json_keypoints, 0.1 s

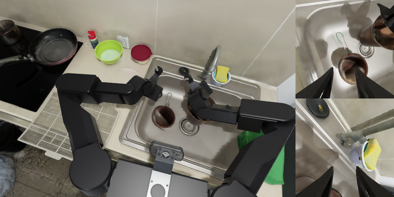R 634 -131 82, 81 -19 -55, 34 -61 71, 39. L 512 81 125, 35 -38 -85, -41 -89 22, 39. Base. Camera 98 28 860, 45 11 -88, 24 -97 0
{"right": {"points": [536.2, -108.3, 147.8, 623.7, -112.6, 60.5, 644.0, -148.9, 102.9]}, "left": {"points": [469.2, 126.3, 227.9, 499.7, 54.8, 131.8, 523.7, 106.8, 118.7]}, "base": [0.0, 0.0, 0.000]}

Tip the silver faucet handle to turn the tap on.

{"right": {"points": [524.5, -110.6, 151.2, 612.3, -114.6, 64.2, 632.5, -151.5, 106.9]}, "left": {"points": [469.1, 126.1, 227.8, 499.6, 54.3, 131.8, 523.9, 107.0, 118.6]}, "base": [-0.1, 0.0, 0.000]}
